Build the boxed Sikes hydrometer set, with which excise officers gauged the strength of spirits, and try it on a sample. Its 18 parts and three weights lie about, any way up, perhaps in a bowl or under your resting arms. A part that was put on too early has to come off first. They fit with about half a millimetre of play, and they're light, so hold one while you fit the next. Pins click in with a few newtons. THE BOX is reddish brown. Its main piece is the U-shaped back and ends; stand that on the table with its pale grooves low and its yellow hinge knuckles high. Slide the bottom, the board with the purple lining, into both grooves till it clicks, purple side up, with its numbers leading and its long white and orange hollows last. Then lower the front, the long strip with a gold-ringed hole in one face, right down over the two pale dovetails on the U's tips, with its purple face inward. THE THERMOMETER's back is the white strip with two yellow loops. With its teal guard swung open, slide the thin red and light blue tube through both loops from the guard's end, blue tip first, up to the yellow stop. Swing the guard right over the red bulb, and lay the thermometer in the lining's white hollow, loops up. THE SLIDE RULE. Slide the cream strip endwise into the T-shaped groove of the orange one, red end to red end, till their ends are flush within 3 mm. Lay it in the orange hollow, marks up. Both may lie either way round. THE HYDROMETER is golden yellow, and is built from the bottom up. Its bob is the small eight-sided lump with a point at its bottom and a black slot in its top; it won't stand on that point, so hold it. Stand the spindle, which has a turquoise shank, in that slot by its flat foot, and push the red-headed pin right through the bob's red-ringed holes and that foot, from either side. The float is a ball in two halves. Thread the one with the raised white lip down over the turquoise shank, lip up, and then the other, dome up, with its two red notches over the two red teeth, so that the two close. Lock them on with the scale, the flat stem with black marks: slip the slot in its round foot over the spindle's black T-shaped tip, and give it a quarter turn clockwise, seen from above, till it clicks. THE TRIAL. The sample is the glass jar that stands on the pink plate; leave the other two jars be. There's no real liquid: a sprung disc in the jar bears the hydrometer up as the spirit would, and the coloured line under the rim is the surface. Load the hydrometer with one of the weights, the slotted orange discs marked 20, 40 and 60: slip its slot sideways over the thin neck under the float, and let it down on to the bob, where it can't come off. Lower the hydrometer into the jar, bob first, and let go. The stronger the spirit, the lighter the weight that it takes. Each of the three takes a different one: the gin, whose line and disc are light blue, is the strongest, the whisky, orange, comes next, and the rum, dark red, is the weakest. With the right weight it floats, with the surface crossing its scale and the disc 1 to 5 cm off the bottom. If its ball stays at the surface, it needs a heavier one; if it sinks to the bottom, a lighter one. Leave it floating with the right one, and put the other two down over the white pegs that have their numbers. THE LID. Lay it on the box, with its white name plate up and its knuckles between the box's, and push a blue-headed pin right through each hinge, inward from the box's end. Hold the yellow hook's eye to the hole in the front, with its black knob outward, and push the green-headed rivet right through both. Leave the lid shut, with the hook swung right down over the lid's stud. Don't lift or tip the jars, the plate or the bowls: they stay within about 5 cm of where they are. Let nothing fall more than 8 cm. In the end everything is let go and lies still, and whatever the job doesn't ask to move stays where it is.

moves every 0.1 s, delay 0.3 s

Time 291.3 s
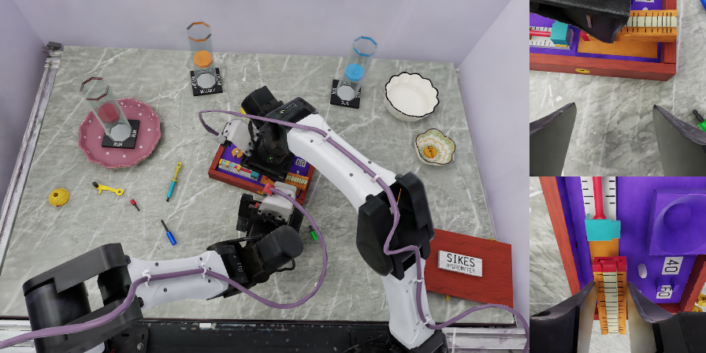C566 R515699340483598509534498594027 L513697319524546586596500473074

R499501499
hold
R502501499
R502501499
R502501499
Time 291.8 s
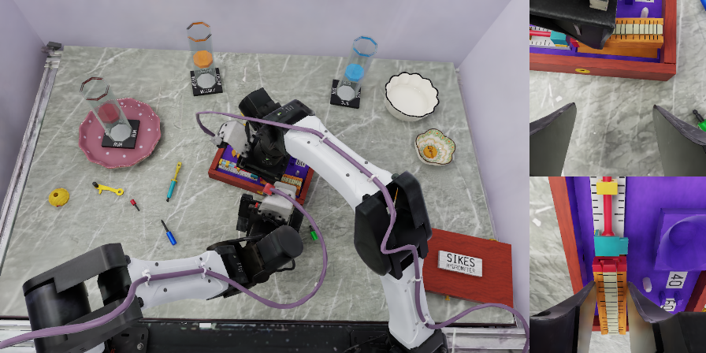C566 R512700340480598508533499594027 L513697319524546586596500473074

R502501500
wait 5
R503500499500502498490
R504501498499504497490
R504504498499504497490
R504506498499504497490
R504504498500503497490
R503502499500502498490
R502500500
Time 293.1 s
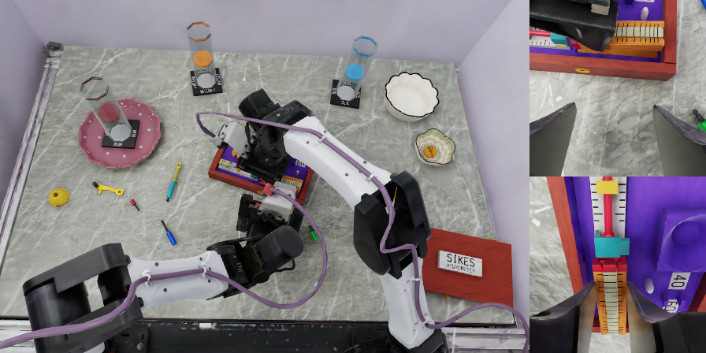C566 R513701339481598507534500594027 L513697319524546586596500473074

hold
hold
hold
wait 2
R501501500
R500503500
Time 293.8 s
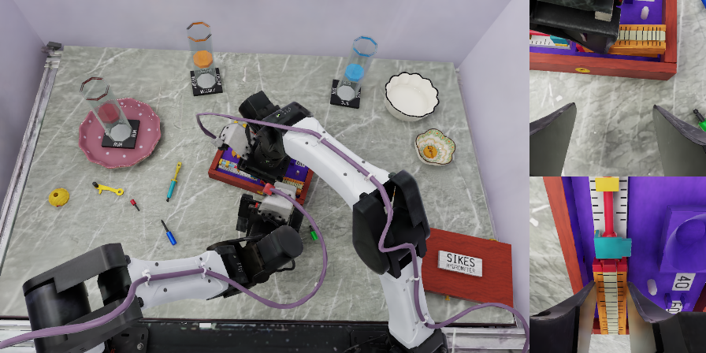C566 R513702339482598507535500594027 L513697319524546586596500473074

R500505499
R500507499
R501506499
R501504499
R501502499
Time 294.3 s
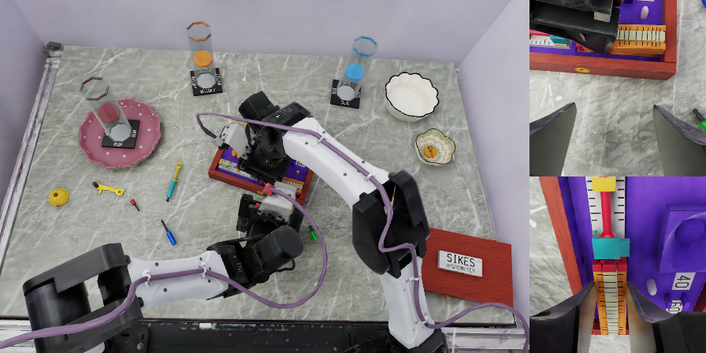C566 R513703339482598507536500593027 L513697319524546586596500473074

R501502499
R501502499
R501502499
R500502499
R501502499
R501502499
R501502499
R500501499501500499490
R500500499
R500499500502500499490
R499498500503500499490
R499498500
hold
R497498500
R495498501502500501490
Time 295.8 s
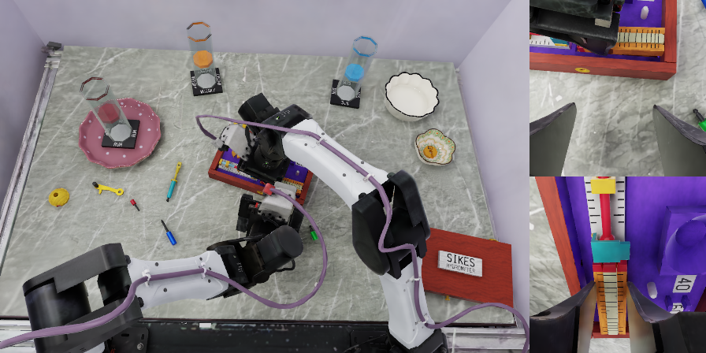C566 R513703339483598508536498593027 L513697319524546586596500473074

R494498502
R492498502
R492498503
R492498503
R493498503
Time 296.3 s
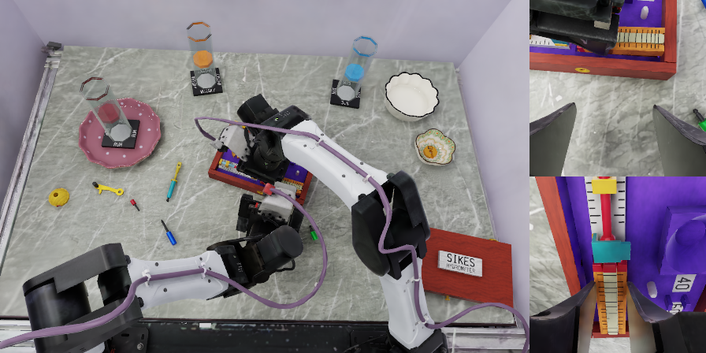C566 R513703339484598509536497593027 L513697319524546586596500473074

R493498503
R494498504502500503490
R496499505502501504490
R496500505503501505490
R496500505503501506490
R495501505503501506490
R495501504502500506490
R494501503502500507490
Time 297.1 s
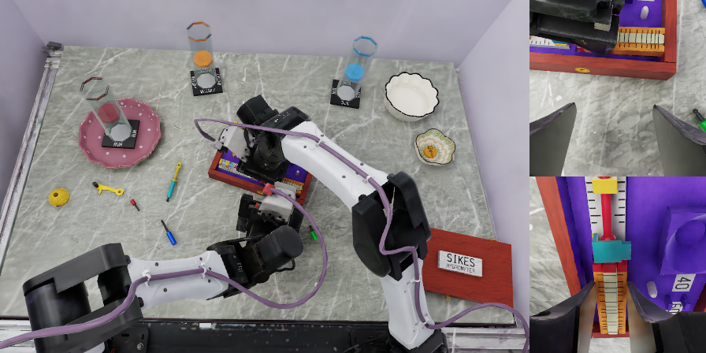C566 R513703339483598511535496593027 L513697319524546586596500473074

R494502503501500507490
R494502503501500507490
R494502503500500506490
R496502502499500505490
R498503501499500504490
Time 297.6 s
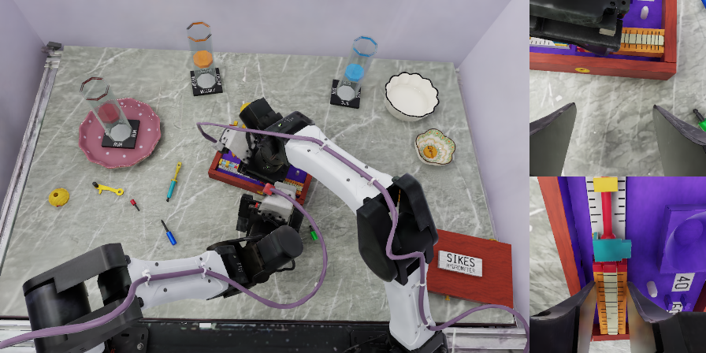C566 R513703339481597513535494593027 L513697319524546586596500473074

R498503501499500504490
R498503501499500504490
R498503501499500504490
R498503501498500503490
R498503501498500503490
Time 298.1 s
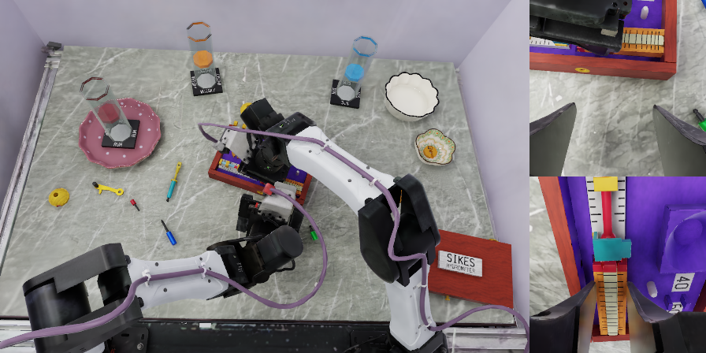C566 R513703339480597514535494593027 L513697319524546586596500473074

R498503501498500503490
R498503501498501503490
R498503501498500503490
R498501501
R499499501498500501490
R498497500497500500490
R496495499497499499490
R497495499497499499490
R497495499
R499495500
R499495500
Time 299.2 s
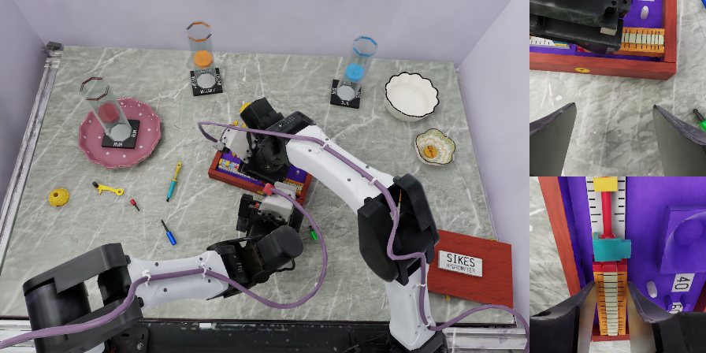C566 R513703339481597512535495593027 L513697319524546586596500473074

R498496501
R497497501
R497498501
R496498501
R496498501
R496498501
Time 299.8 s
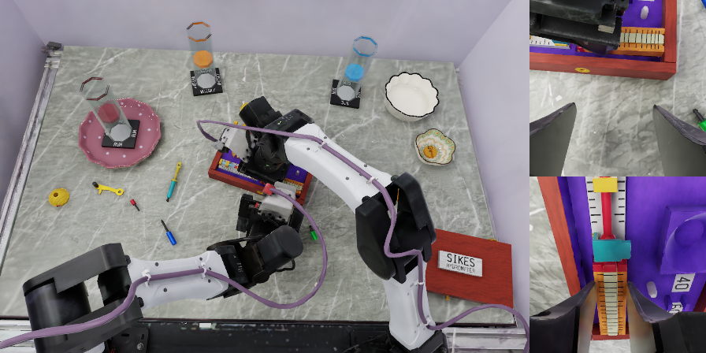C566 R513703339482598511535496593027 L513697319524546586596500473074

R496498501
R496498501
R496498501
R496498501
R496499501
R496499501
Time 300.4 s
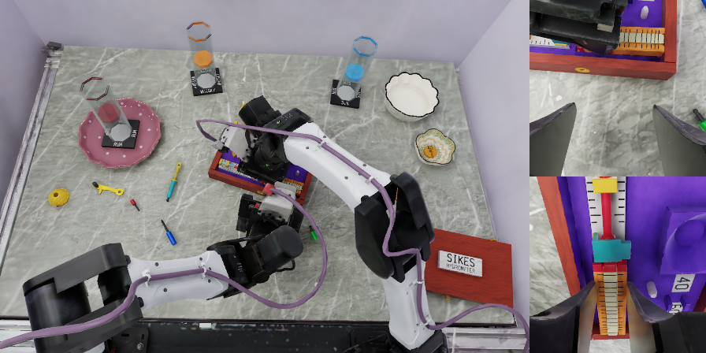C566 R513703339482598511535496593027 L513697319524546586596500473074

R497499501
R497499501
R497499501
R497499501
R497499501
R497499501
R497499501
R499499501
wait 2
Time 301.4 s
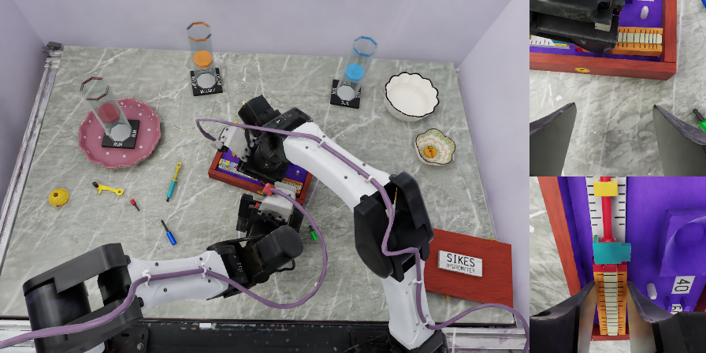C566 R513703339481598511535497594027 L513697319524546586596500473074

hold
R502499501501501501490
R503500502
R503501502502501502490
R503501502502501503490
R503502502503500504490
R503502502503500504490
R503502501502500504490
R502502501
R502502501
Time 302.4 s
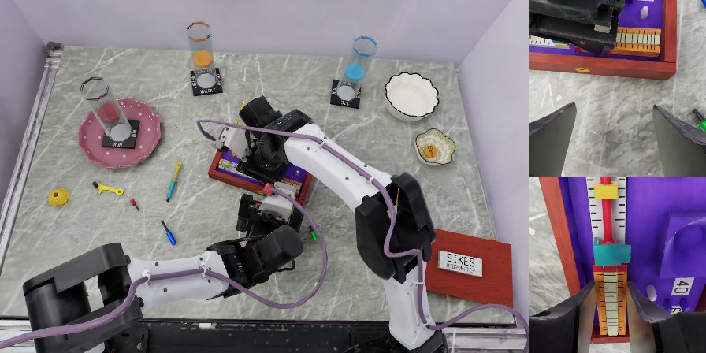C566 R512703339479597512535496594027 L513697319524546586596500473074

R502502501
R503502501
R502502501
R502502500
R502502501
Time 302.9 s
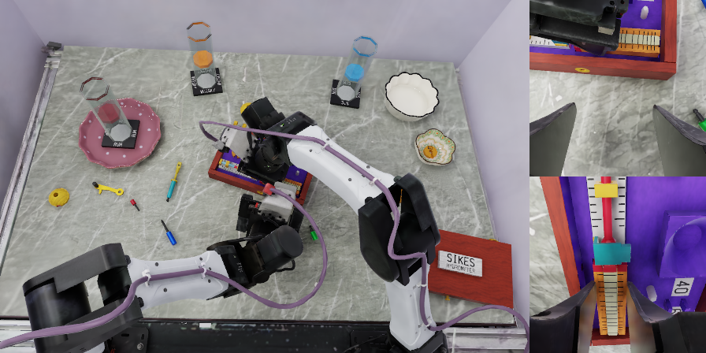C566 R512704339477597513535496594027 L513697319524546586596500473074

R502502501
R502502500
R501502500
R502501500
R502501501500500500514
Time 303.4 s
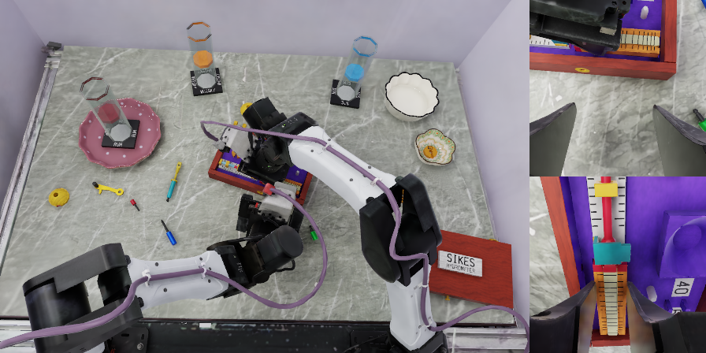C566 R512704339476596513535496594027 L513697319524546586596500473074

R502501501500500500508
R501501500500500500506
R503502497
R504502499
R504502499
R503502499
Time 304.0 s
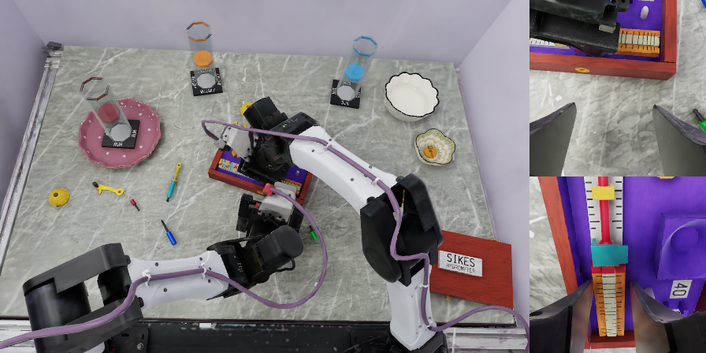C566 R512704340475596514535496593035 L513697319524546586596500473074

R503502498
R503502499
R505493500
R506485500
R506466500
R505447499
R524441505502512499500
R544446508503523500500
R573463509503538500500
R591474514504549499500
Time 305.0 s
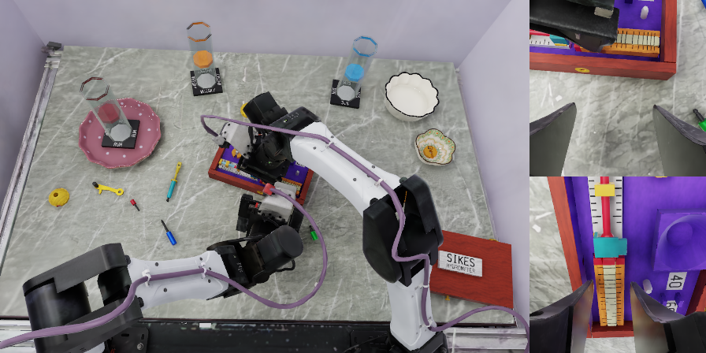C566 R511696341474595515536495593035 L513697319524546586596500473074

R597483518506555499500
R594486525509557500500
R591486527510558501512
R590484529511558501512
R591482529511558500509
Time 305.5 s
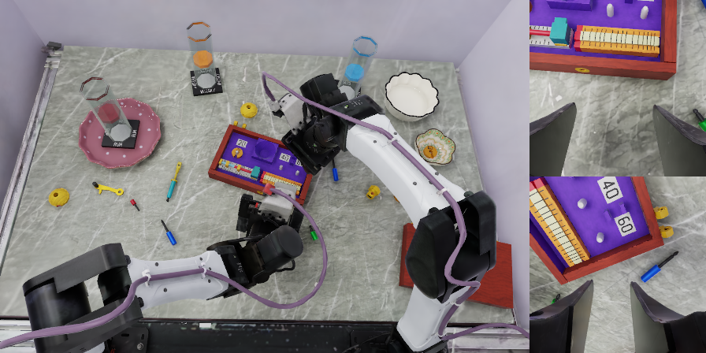C566 R541688344483595528578496562035 L513697319524546586596500473074

R591482527511558500500
R593483524510559500500
R593482523510559499500
R594481525510559499500
R594481528510559499500
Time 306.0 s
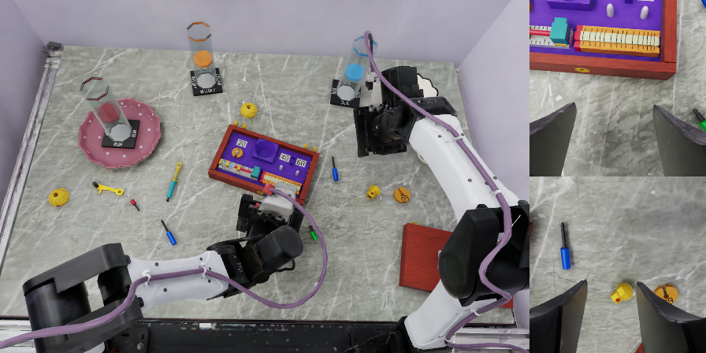C566 R576687352505592539600496497046 L513697319524546586596500473074

R585499523507553499500
R575516514504548499500
R548527505500533498500
R528528504500521496500
R513517506502511495500
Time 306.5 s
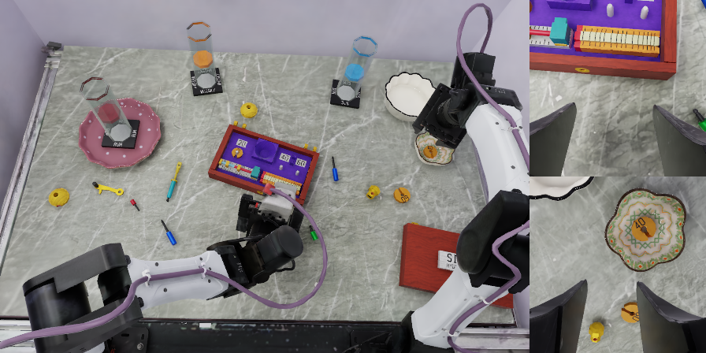C566 R609685360528588538576504435046 L513697319524546586596500473074

R509511504502506494500
R508506502501504494500
R509502502500504494500
R508499501499504494500
R508499500499504494500
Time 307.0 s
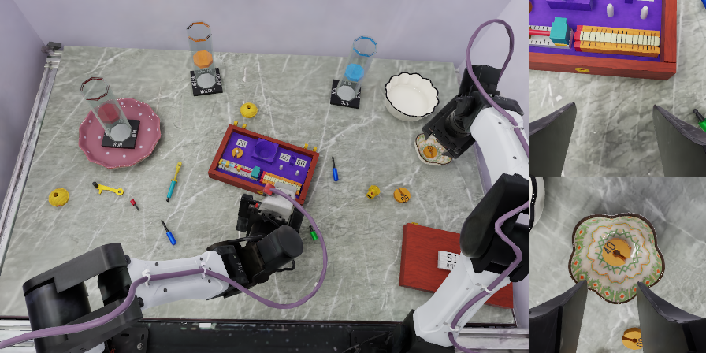C566 R614694360532589534566505425046 L513697319524546586596500473074

R508499499498503494500
R508499499498503494500
R507499499498503495500
R505499499499502496500
R504498500
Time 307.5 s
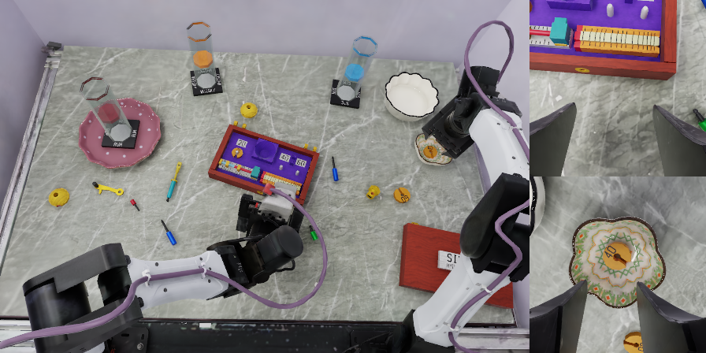C566 R615694360534588534565504424046 L513697319524546586596500473074

R503497501
R501497501
R500497501
R499497501
R499498501
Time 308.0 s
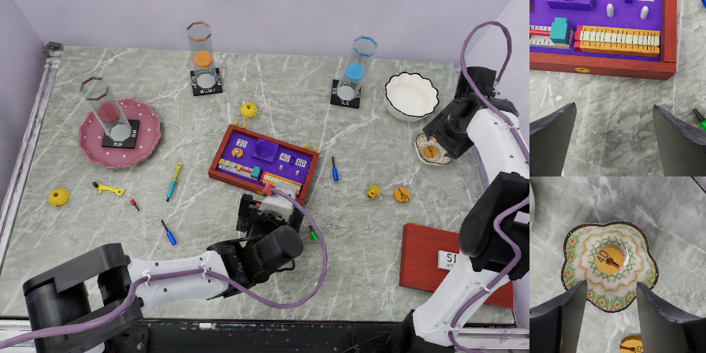C566 R616694360538587532563501423046 L513697319524546586596500473074

hold
hold
hold
hold
R499507501499500501494
R499515502499500501494
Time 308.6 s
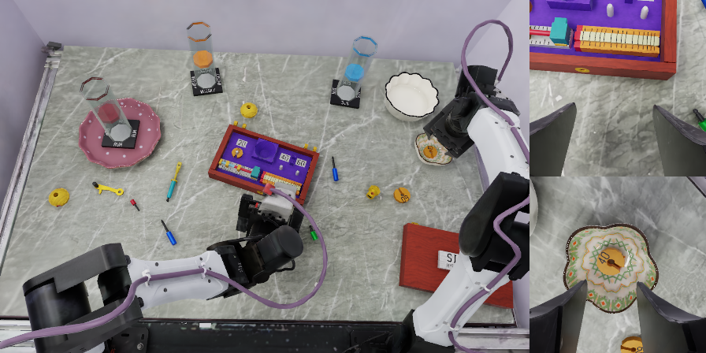C566 R616694360538587532563501423046 L513697319524546586596500473074

R500522503499500501495
R500526504
R500522504
R501521503
R502521500
R502522499
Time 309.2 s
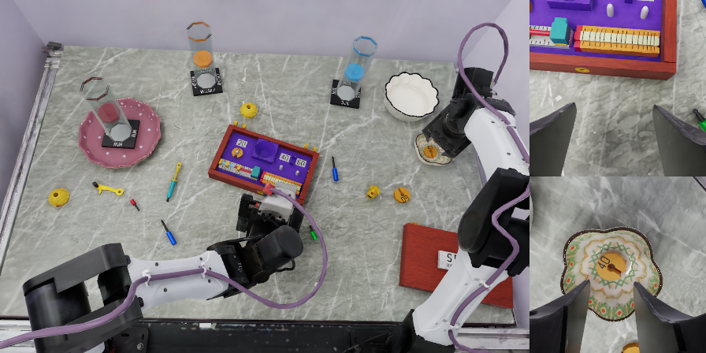C566 R616698362538587532563501423040 L513697319524546586596500473074

R502520497
R502519497
R502519497
R502519497
R502520496
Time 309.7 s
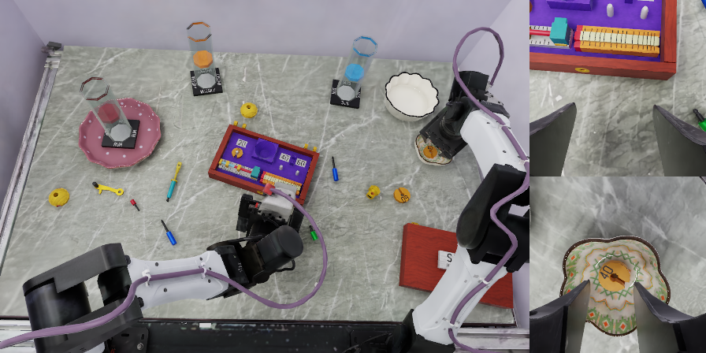C566 R617701363538587532563501423040 L513697319524546586596500473074

R502520496
R502517496
R502515496
R501514495
R501513495
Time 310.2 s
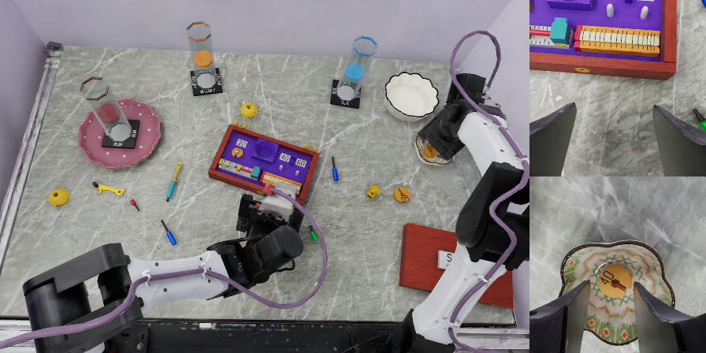C566 R617703363538587533563501423040 L513697319524546586596500473074

R500511495
R500507498
R500504499
R499504498
R499504498
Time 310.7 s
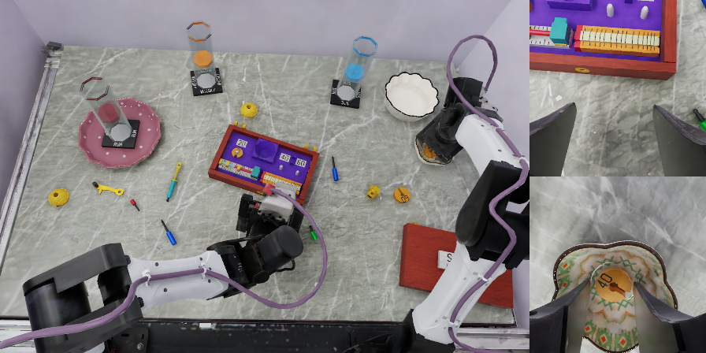C566 R617706363538587532563501423040 L513697319524546586596500473074

R499504497
R499504497
R499504497499500500478
R499504497499500500478
R499503497499500500484
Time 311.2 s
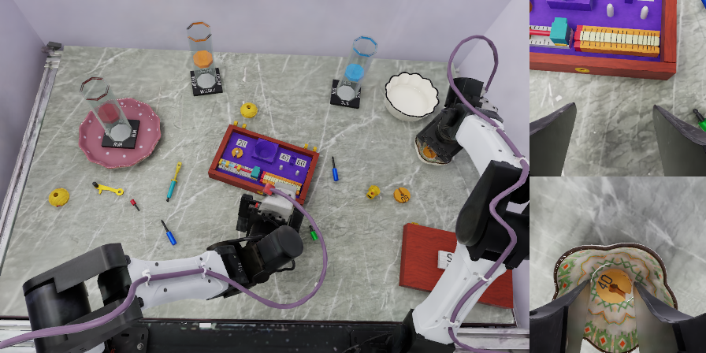C566 R617706363538587533563502423040 L513697319524546586596500473074

R499503497499500501486
R499503497499500501486
R498503497499500501486
R498503497
R498503497
R498503497
R498503497
R498503497
R498503497
R498503497
R498503497
R497494497 L502497500503498500500
R495485498 L504494501506495499500
R495468497 L507487502511490498500
R495451497 L509481505515485497500
R497435498 L508479507516483496500
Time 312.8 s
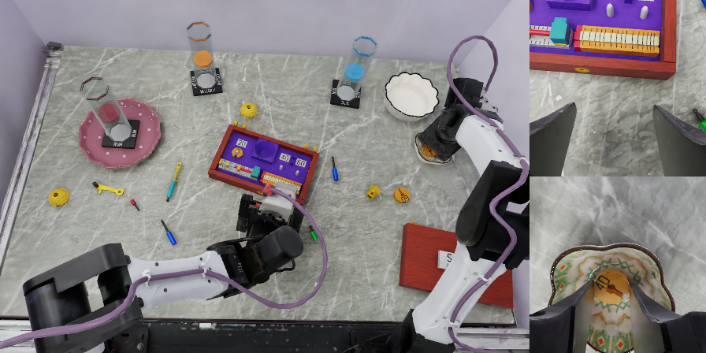C566 R617706363538586533564502423032 L514697318523545586596500473074

R499421502 L504480508515484496500
R487422499503494499490 L499484508512486497500
R474428492503488499490 L496487507509488497500
R446446484502475499490 L497490506507491498500
R422460483503463498490 L498493504505494498500
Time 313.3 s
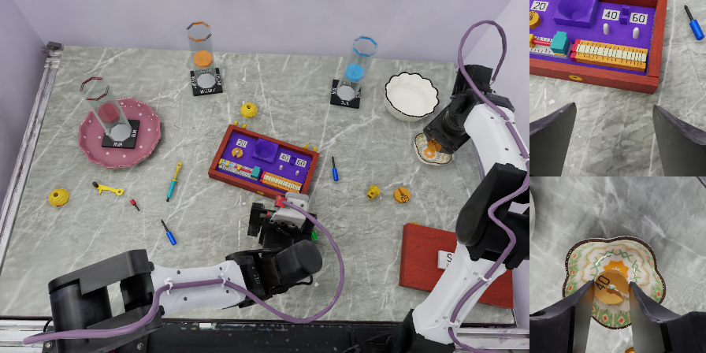C566 R617694364536588531564500423032 L518693319513532594599502485074

R405473482504455498490 L498496502503495498500
R401481486505451499490 L498497502502496499500
R404482492508451500490 L499498501502497499500
R407481495509452500490 L499499501
R407480495510452501490 L498500500
